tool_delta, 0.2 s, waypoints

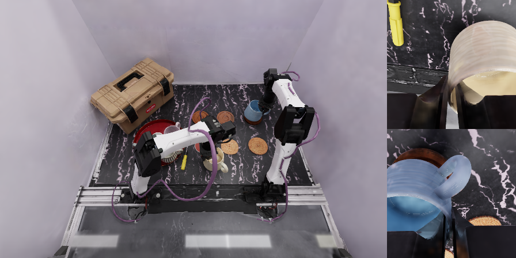R 382 756 561, 25 96 15, 75 -9 -65, 6. L 38 740 279, -12 99 11, 99 11 7, 7. Camera 852, -2 86 51, 100 3 0

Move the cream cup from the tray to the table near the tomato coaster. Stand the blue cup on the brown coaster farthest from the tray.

R500506501497501501494 L497508534502500495493
